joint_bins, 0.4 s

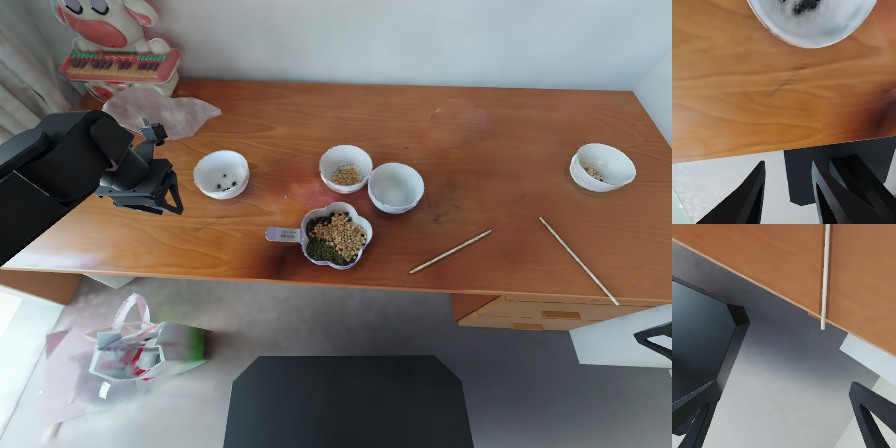R joints 40 47 -32 -104 -51 33 67, 302 -471 104, 25 11 -96, 40 -92 0, 99. L joints 30 -52 -42 99 67 26 -86, 499 320 125, -1 -14 -99, -9 -99 14, 36. Torso joints 140. Base. Camera 216 24 567, 49 0 -87, -1 -100 0

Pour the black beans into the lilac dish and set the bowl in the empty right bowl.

128 128 128 128 128 128 128 253 128 128 128 128 128 128 128 90 128 143 128 128
